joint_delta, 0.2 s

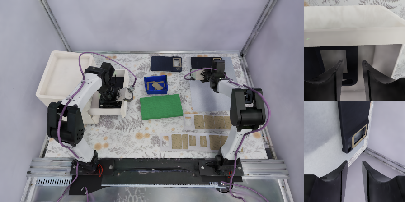R joints 2 108 64 7 1 -89, 516 -327 98, 81 1 -59, 59 1 81, 26. L joints -13 96 77 -71 16 77, 283 231 111, -4 -24 -97, -100 1 4, 32. Camera -182 7 951, 51 2 -86, 1 -100 -1

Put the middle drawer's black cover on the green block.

R500500500500500500501 L498505489513500497499
